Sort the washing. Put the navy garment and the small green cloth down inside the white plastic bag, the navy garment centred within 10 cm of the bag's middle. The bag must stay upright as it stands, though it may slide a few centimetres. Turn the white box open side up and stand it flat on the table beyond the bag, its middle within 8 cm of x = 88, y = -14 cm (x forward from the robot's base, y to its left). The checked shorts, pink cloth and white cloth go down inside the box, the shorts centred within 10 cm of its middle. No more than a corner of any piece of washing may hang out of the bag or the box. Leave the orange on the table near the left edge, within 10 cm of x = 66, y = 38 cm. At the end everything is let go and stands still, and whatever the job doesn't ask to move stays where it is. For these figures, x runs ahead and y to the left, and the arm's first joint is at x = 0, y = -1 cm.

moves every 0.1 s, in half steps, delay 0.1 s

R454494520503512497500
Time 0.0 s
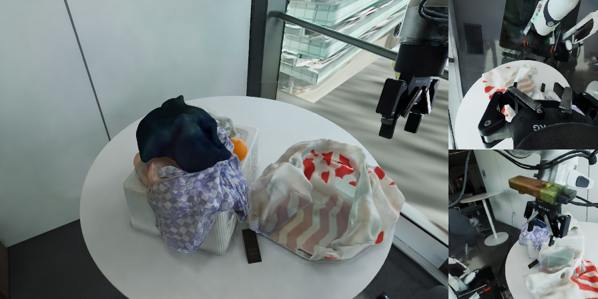C541 R584590359493594468416477451088e593504264

R408490539507524495500
R367484559508534492500
R345480570509538492500
R341478577509542490500
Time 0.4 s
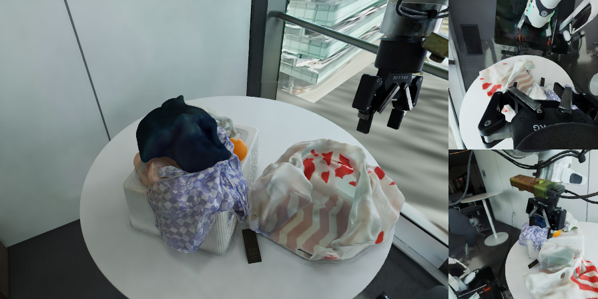C541 R572589363492596472411480459088e591504265

R343478580509544492500
R346478581509544492500
R348478582508544492500
R346478583508544492500
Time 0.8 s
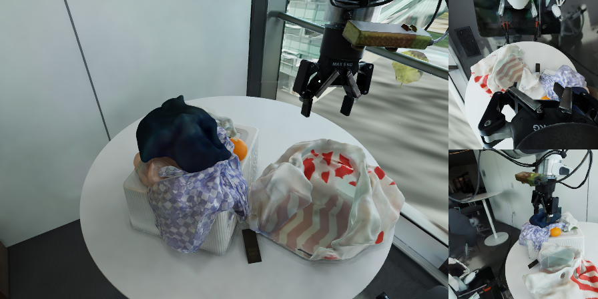C541 R549586373492597479403487477088e586504272

R344480584508544492500
R343480585508544492500
R342480583508544492500
R341480585508544492500
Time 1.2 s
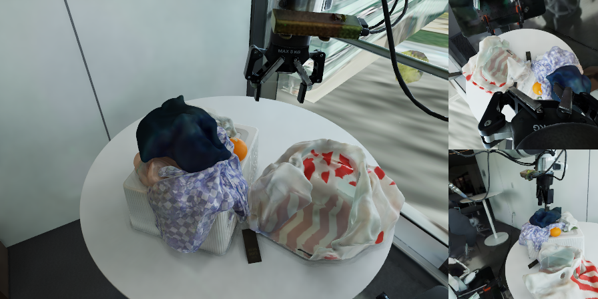C541 R527583382493599486400492497088e578507281

R343480587508544492500
R344480588509544490500
R347480589508544488500
R346480588511544489500
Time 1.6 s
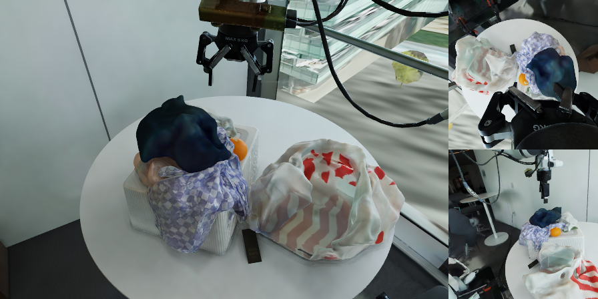C541 R503581392492599492402494519088e568513292

R348480587513544490500
R346480588524544501500
R346480588533544512500
R392484568528532510500
